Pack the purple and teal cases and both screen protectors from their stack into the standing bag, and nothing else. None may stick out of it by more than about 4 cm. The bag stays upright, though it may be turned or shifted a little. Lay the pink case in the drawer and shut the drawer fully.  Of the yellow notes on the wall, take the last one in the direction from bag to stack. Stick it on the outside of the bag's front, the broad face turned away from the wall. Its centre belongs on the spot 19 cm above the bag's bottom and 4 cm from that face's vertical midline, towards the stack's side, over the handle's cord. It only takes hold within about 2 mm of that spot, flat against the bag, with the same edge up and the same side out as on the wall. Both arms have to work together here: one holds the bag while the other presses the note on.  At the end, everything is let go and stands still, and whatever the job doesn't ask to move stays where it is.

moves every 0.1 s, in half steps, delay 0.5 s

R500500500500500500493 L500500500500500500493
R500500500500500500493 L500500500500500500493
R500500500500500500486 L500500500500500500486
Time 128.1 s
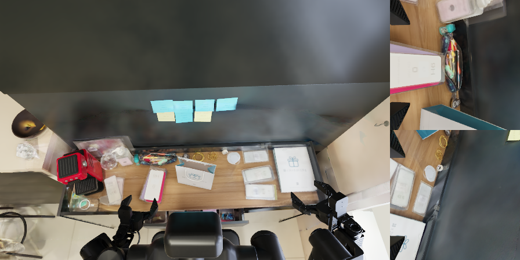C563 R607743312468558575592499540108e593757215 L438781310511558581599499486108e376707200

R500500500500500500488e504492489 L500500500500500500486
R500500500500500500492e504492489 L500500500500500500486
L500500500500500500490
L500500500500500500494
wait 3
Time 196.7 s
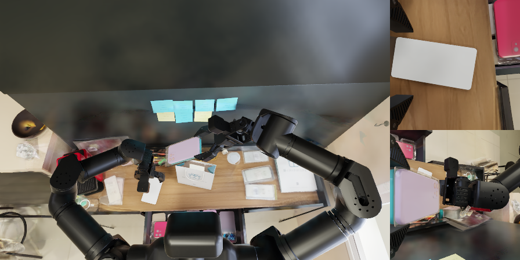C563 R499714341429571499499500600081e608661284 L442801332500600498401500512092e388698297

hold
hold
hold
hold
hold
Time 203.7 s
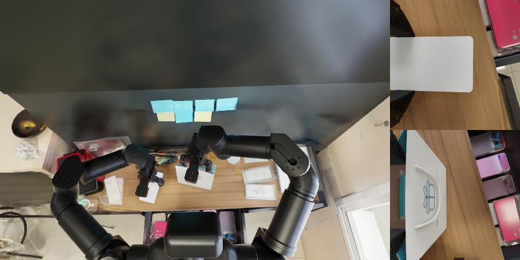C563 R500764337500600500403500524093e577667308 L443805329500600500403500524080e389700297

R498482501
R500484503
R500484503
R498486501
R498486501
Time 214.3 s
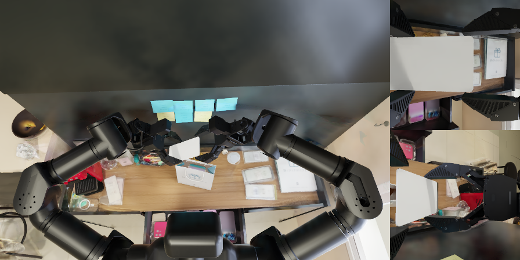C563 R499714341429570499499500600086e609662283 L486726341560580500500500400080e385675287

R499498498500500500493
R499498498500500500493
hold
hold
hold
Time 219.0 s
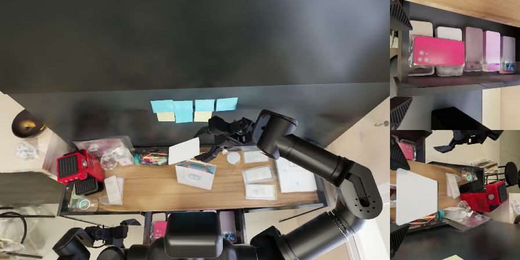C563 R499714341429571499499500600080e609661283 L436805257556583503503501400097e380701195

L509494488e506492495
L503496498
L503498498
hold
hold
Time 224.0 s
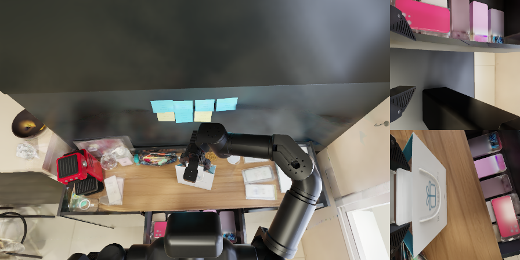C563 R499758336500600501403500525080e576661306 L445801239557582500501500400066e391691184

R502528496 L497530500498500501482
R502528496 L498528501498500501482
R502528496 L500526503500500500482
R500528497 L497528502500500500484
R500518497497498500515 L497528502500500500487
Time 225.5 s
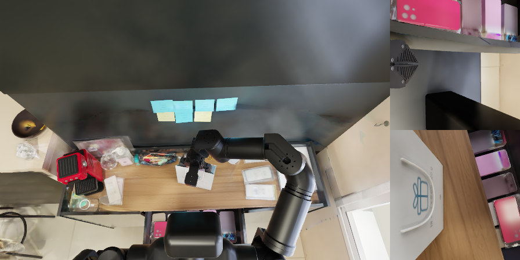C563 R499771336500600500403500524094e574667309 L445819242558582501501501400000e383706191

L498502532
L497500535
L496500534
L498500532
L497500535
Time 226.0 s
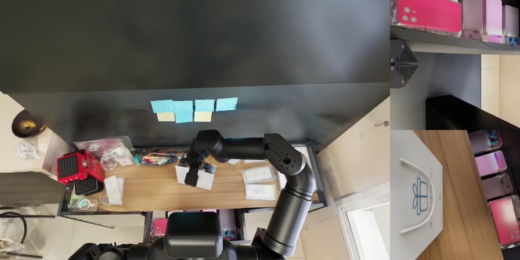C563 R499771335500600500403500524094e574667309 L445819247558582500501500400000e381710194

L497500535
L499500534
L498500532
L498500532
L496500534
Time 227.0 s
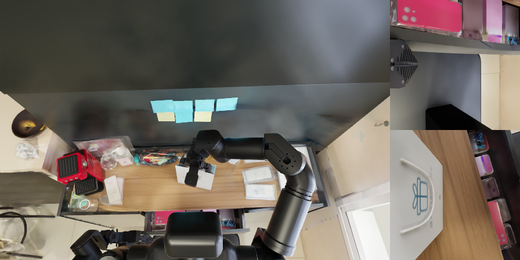C563 R499771335500600500403500524094e574667309 L445819261558582500501500400000e377717202

R500490500 L496500534
R501480502 L496500534
R500474500 L496500534
R498474501 L496500534
R497474502 L496500534
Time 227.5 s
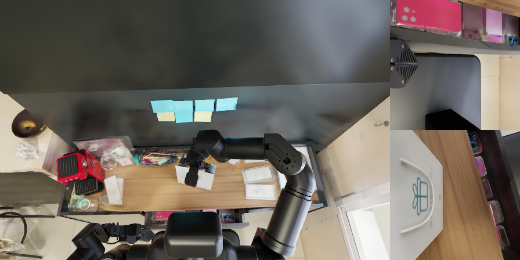C563 R499771335500600500403500524094e574666309 L445819268558582500501500400000e374720207

R497472502 L496500534
R497472502 L496500534
R497472502 L496500534
R498472501500500500493 L496500534
R498474504500500500493 L495500532
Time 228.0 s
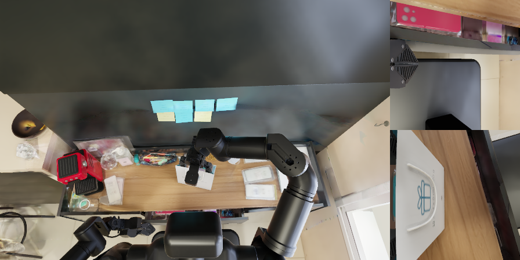C563 R500767336500600500403500524094e575665308 L445819274558582500501500400000e373722212

R497482502500500500488 L496500524
R497484502500502500486 L496500524
R498482501498500501486 L496502524
R497482502501500502486e509502498 L494500525
R498482501501502502486 L494500518
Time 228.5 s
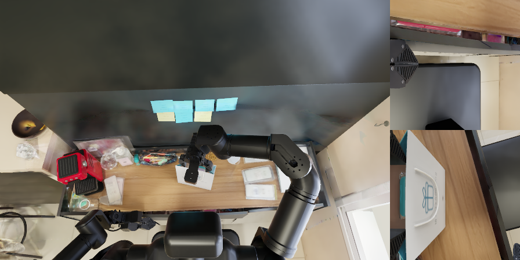C563 R500761336501600500403500524092e576663307 L445819280558581500500500400000e371724218

R499484498498500501486 L496500511
R499486498498500501486 L496500511
R496488501500500500490 L496500511
R498482501500500500486 L495494504
R498476501500500500486 L495490497
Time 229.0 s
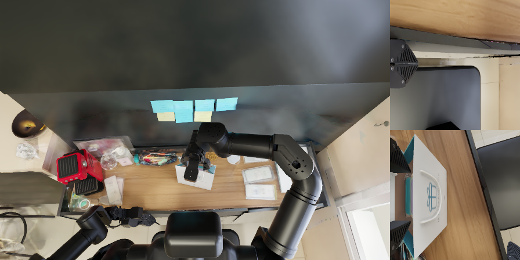C563 R500756336500600501403500524069e577662306 L445819284558581500500499400000e370725222

R497472502500500500486 L497488490
R496472501501500502486 L499488486
R496482501501500502486 L500492487
R497492500500500500488 L499498493
R499498498500500500492 L499500496
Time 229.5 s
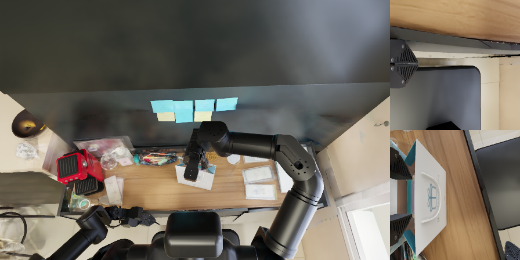C563 R500753336500600500403501524051e578661305 L445819284558582500500500400000e370724221

hold
hold
hold
hold
hold
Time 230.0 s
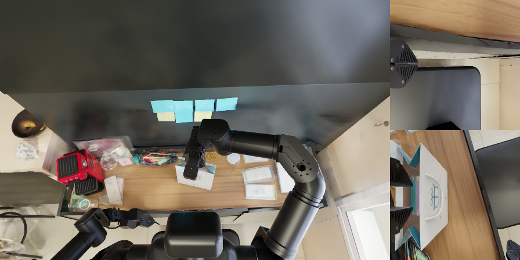C563 R500749336500600500403500524030e578660304 L444817282557582501501501400000e371723218

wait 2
R498500497498502501500e502500499
R491498492495508507500e506500498
R484494487491516515500e515498493
R479490483486524521500e523494487
R476486483484530525500e528492483
R473484485484538528500e532492480
R474480490482544529500e538494478
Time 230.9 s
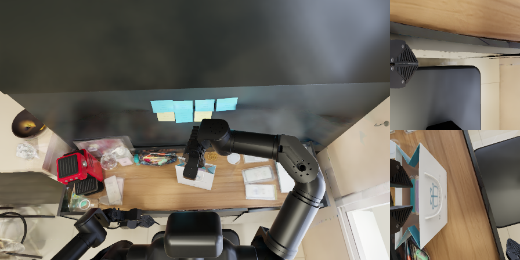C563 R499749336499600499403499526029e579659304 L444817282557582501501501400000e371723218

R480476498481550530500e541494475
R487476506479554529500e543494471
R499480511480558526500e544496468
R510486515480560523500e545498467
R522492515479558519500e544500468
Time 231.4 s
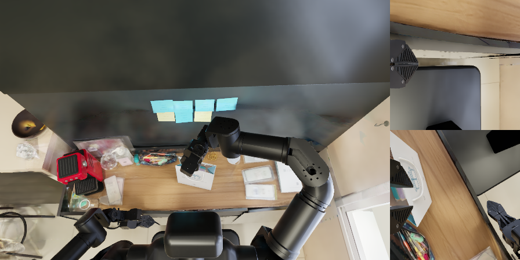C563 R490744331471595489419482556029e586658300 L444817282557582501501501400000e371723218

R533500512478556514500e541502468
R539508508479556509500e539504469
R544516498478552504500e536506472
R545520490480544503500e533508471
R544524485482538499500e530508474
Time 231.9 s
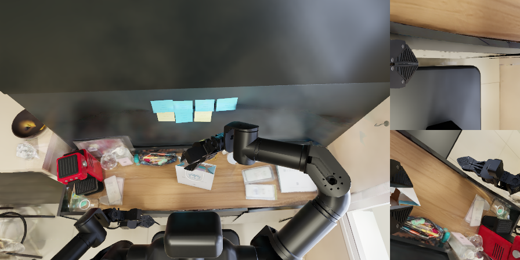C563 R489739334444583496466481592029e596657292 L444817282557582501501501400000e371723218

R541524481483530498500e524508479
R534518478486524498500e521506481
R526514482489518499500e514504486
R516508488493508498500e508502491
R506506495e503502498
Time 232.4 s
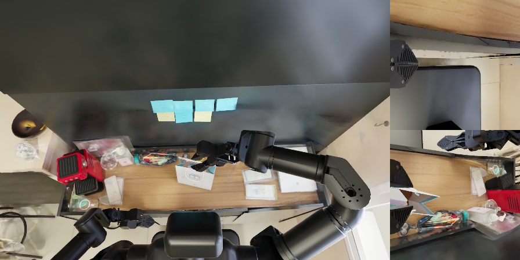C563 R500743334441580507511499599029e605659285 L444817282557582501501501400000e371723218

hold
hold
hold
hold
L496452501499496498500
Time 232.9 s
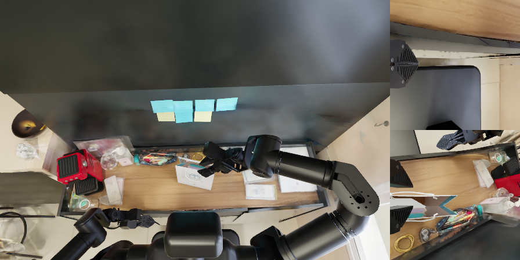C563 R505746330443582508524507597029e608660282 L444817282557582501501501400000e371723217

L491404502499490498500
L488386517503486498514
L489386524503484495506
L490396546507480489510
L491404566509476485506
L491414583509474483517
L493418592512474480514
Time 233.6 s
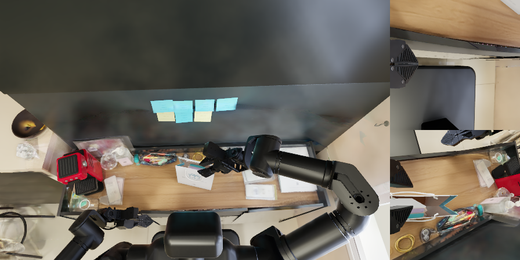C563 R505746330443582508524507597029e608660282 L443802282559581503506499400001e374722209

L491422596511472479522
L490422594511470479516
L493422595511470479521
L495420593511470479515
L498422588512470480517
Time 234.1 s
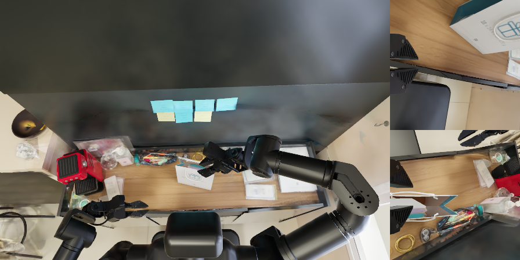C563 R505746330443582508524507597029e608660282 L443777298569570521527502404019e379726204

L504422583514470482512
L512424577515468483512
L517426570516468482507
L525428561518470484506
L527432557517468486500
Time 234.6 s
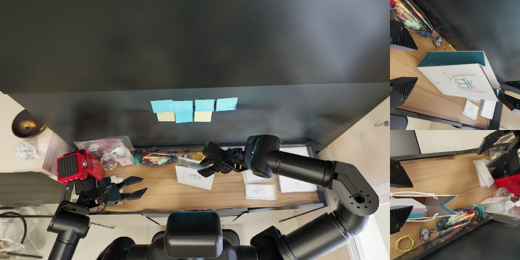C563 R505746330443582508524507597029e608660282 L441757321572552546553501415047e380736211

L532436554516468488500
L535438551516468488500e510532548
L538444552517468489500e507526558
L542450551515470490500
L547458550514472492509
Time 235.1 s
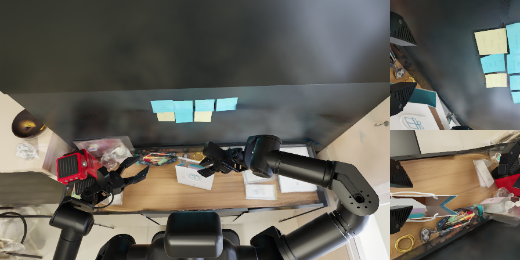C563 R505746330443582508524507597029e608660282 L445739340559534573577502436059e383746220

L547462550513470494509
L538476529508482497507
L539482528506486498512e521514572
L531488539506478498510e535518580
L538490536506482498507
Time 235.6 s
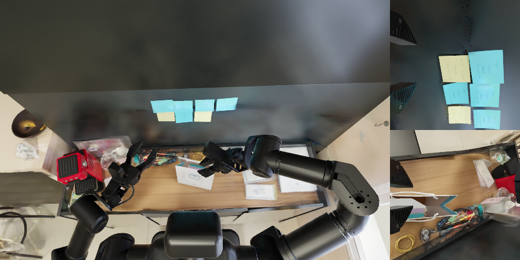C563 R505746330443582508524507597029e608660282 L452726355534518592594501465061e387754235

L526494520502492499500
L521498517502492499510
L512494521503488500509
L522500518501492502507
L514496517503492500500
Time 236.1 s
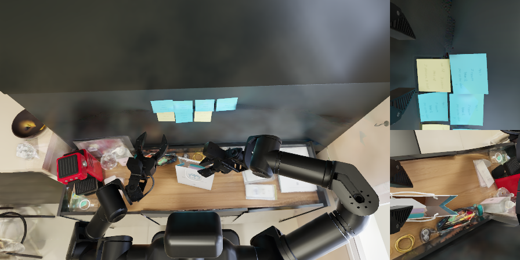C563 R505746330443582508524507597029e608660282 L458721363515511598599501485075e393760252

L513500513502494499500
L510500513500492500500
L510498513500492500500
L513498513503494500500e514498522
L507500509e507496515
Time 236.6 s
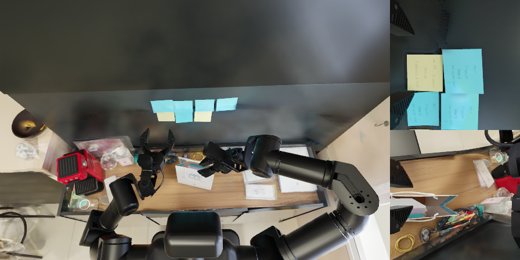C563 R505746330443582508524507597029e608660282 L462719368506508599600500494085e402763262

L507502505
hold
hold
hold
hold
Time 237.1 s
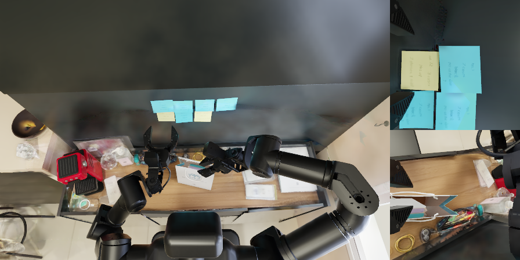C563 R505746330443582508524507597029e608660282 L465719371500507600600500500085e407764267

hold
hold
R500524500e503512508
R501570494e503530523
R499582486e503534526
R502552483e501520514
R499514493
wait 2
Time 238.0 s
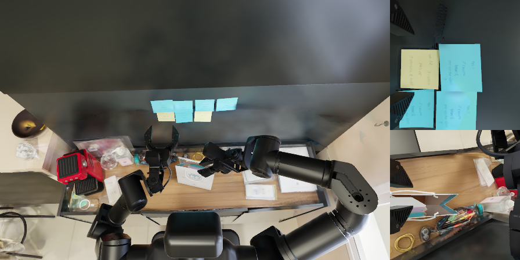C563 R505751331443582510524505597029e608661284 L465719371500507600600500500085e407764267

hold
L506502521
L513504536500500503500
L514502537
L510500523
L505500519500502500500
L505500519
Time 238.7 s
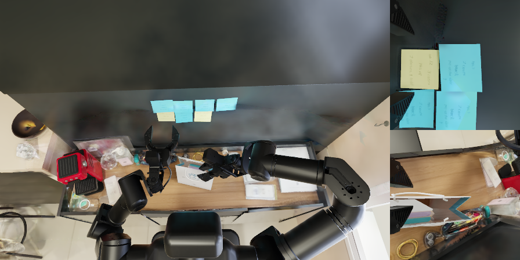C563 R505758329443582508524507597028e608665286 L465719372499507600600500501085e408764268

L502500519
L502500516
L502500516
L501498514
L503500513
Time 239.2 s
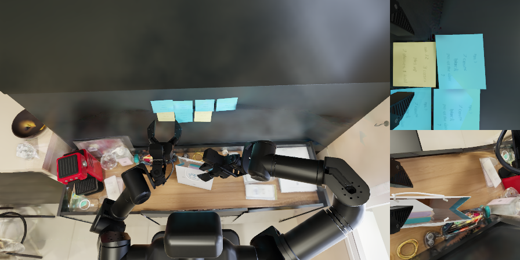C563 R505758329443582508524507597029e608665286 L467720380500507600600502500085e410763273

L501498512
L501500504
hold
hold
hold
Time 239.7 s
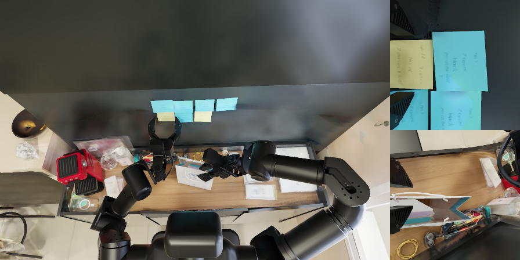C563 R505758329443582508524507597028e608665286 L467720384500507600600502500085e410762274

R500500500500500500493 L502498499500502500493
R500500500500500500493 L500500500500502500493
R500500500500500500486 L498500501500500500486
R500500500500500500486 L500500500500500500486
R500500500500500500488 L500500500500500500487
R500500500500500500490 L500500500500500500490
R500500500500500500492 L500500500500500500493
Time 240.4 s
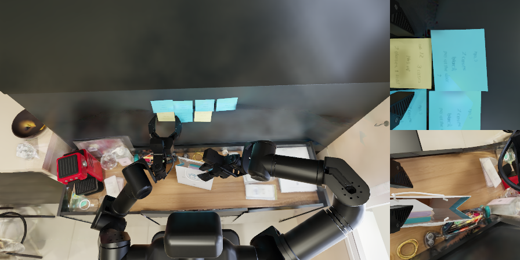C563 R505758329443582508524507597025e608665286 L468720384501507600600501499083e410762275

R500500500500500500495 L500500500500500500493
hold
hold
hold
hold
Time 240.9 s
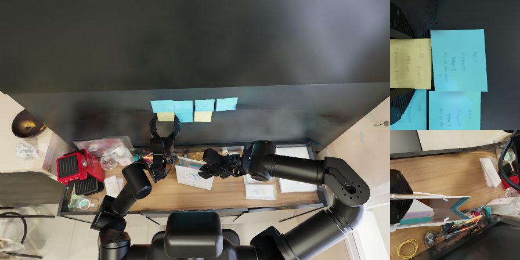C563 R505758329443582508524507597004e608665286 L468720384501507600600502499075e410762275

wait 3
L498500481
L494502464
L488514446
L483524437500502500490
L485528436
L486536440498506501490
L490544442498510501490
L487548444497508500490
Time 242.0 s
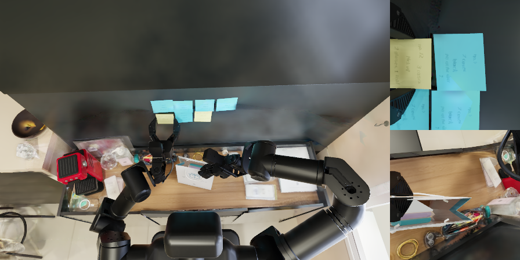C563 R505758329443582508524507597002e608665286 L466721378500507600600501499075e407763269

L490552442497508500490
L490552442497510500490
L491554443497510500490
L488554446497508500490
L490556442494510499490
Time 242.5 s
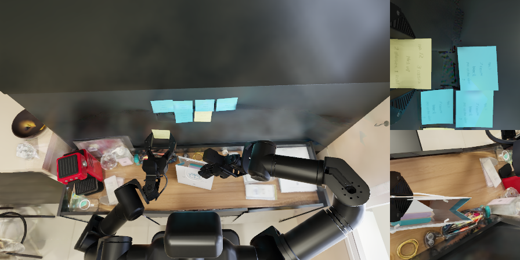C563 R505758329443582508524507597002e608665286 L463729363506507600600501494075e395761250

L488556443496510501490
L497556444496508501490
L504560446496508501490
L506556449496508498490
L523556454494506499490
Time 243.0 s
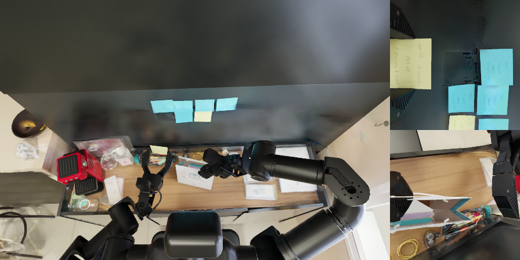C563 R505758329443582508524507597002e608665286 L460741349515507599599501485075e384751230

L541552458496504501490
L540540466
L548532477498502497490
L560526483
L553522486
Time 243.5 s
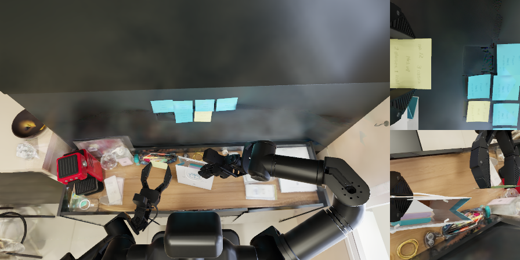C563 R505758329443582508524507597002e608665286 L461752336522507597598501478075e381743218

L545518490
L543516494
L541514493e541528488
L533512494e536522487
L525512496
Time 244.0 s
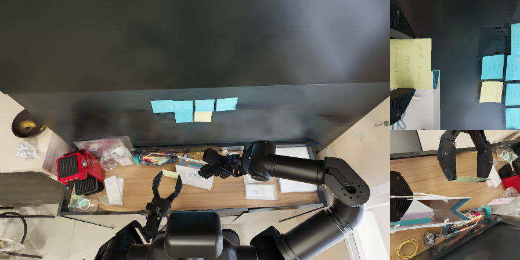C563 R505758329443582508524507597002e608665286 L474760330523508597597500477075e389751215

L518508501
L515506506
L515504509
L513504507
L513504507
